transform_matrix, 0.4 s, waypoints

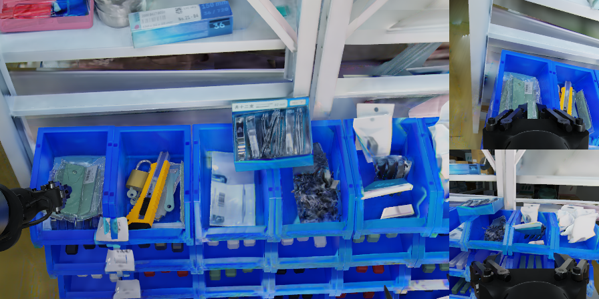R 531 -224 84, 95 12 -27, 13 -99 3, 89. L 686 268 108, 63 -25 -74, -1 -95 31, 16. Camera 138 56 968, 58 -2 -81, -4 -100 0
right matrix: 0.267 0.132 0.954 0.531 0.069 -0.991 0.118 -0.224 0.961 0.034 -0.274 0.084; gripper: 0.089
left matrix: 0.777 -0.008 0.630 0.686 0.190 -0.950 -0.248 0.268 0.600 0.312 -0.736 0.108; gripper: 0.016

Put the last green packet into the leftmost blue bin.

left matrix: 0.661 -0.090 0.745 0.648 0.110 -0.971 -0.214 0.142 0.743 0.223 -0.631 0.097
